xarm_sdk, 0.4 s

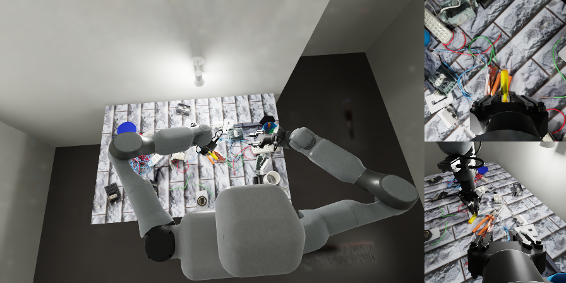R 442 -155 255, 30 64 -71, 91 -42 0, 38. L 421 38 115, -4 -15 -99, -73 68 -8, 16. Camera 53 41 1354, 33 -1 -94, -7 -100 -1
right.set_servo_cartesian([441.9, -155.5, 255.0, 179.8, -45.0, 65.4])
right.set_gripper_position(361)
left.set_servo_cartesian([420.6, 38.4, 115.4, -175.5, -7.7, -133.9])
left.set_gripper_position(152)

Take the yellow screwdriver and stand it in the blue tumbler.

right.set_servo_cartesian([441.8, -155.5, 254.7, 179.8, -45.0, 65.3])
right.set_gripper_position(367)
left.set_servo_cartesian([464.8, -38.7, 178.6, -167.4, -23.4, -120.1])
left.set_gripper_position(0)
